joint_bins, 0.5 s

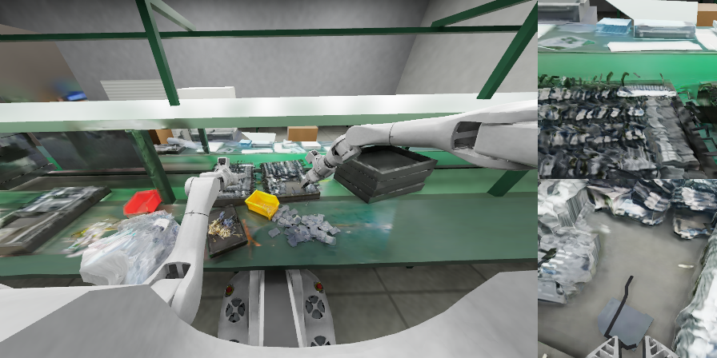R joints 6 -48 -106 -82 99 -41 -7, 445 -171 81, 48 27 -83, 47 -88 -1, 14. L joints 68 -1 1 -101 0 54 0, 514 206 121, 90 -3 -44, -3 -100 2, 119. Base. Camera -234 24 570, 84 -1 -54, -3 -100 -2

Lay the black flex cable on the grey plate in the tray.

131 118 128 115 129 127 124 34 128 128 128 128 128 128 128 253 128 128 128
